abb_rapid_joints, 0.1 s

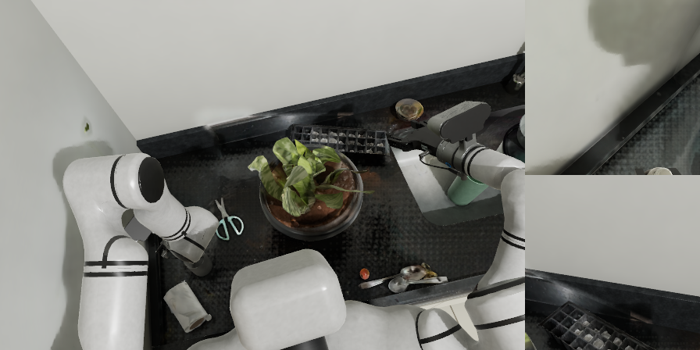R joints 7 111 -49 -115 -128 -85 152, 431 -326 246, 79 21 -57, 27 -96 2, 62. L joints -110 -88 36 -106 115 -40 -176, 355 285 99, 36 41 -84, 75 -66 0, 25. Camera 1 1 960, 49 1 -87, -18 -98 -11
T_ROB_R: MoveAbsJ [6.8,111.3,-49.4,-114.6,-128.2,-84.8,152.2], vmax, fine, tool0;
T_ROB_R: g_MoveTo 62.0;
T_ROB_L: MoveAbsJ [-109.6,-88.4,35.7,-105.6,115.1,-40.2,-176.5], vmax, fine, tool0;
T_ROB_L: g_MoveTo 25.0;

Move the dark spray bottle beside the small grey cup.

T_ROB_L: MoveAbsJ [-107.5,-90.6,35.7,-103.3,116.1,-40.5,-177.2], vmax, fine, tool0;
T_ROB_L: g_MoveTo 0.0;
